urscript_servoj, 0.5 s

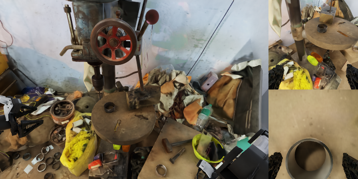R joints -64 207 114 -5 -26 -106, 184 -457 -250, 34 30 -89, 65 -76 -1, 91. L joints 40 149 75 -29 71 103, 361 335 131, 55 -78 -31, -82 -58 2, 94. Camera -80 -4 623, 77 -12 -63, -11 -99 6
servoj([-1.1255, 3.6055, 1.9912, -0.0842, -0.4555, -1.8567]) # right
rq_move(9) # right
servoj([0.6988, 2.6019, 1.3006, -0.5012, 1.2315, 1.8033]) # left
rq_move(0) # left

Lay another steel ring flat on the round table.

servoj([-1.1251, 3.6025, 1.9832, -0.0820, -0.4544, -1.8566]) # right
rq_move(119) # right
